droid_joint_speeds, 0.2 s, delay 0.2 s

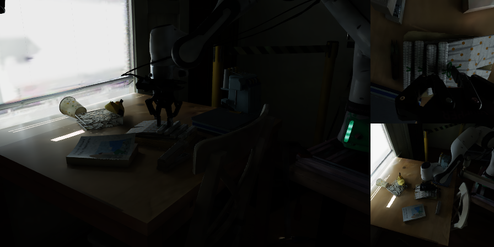R joints 34 42 12 -95 -12 135 107, 490 479 65, 0 0 -100, 82 57 1, 36. Camera -438 1104 449, 75 -58 -33, -62 -79 0

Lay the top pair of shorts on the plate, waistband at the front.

[-0.01, 0.00, 0.01, 0.00, 0.01, 0.00, -0.01, 1.00]
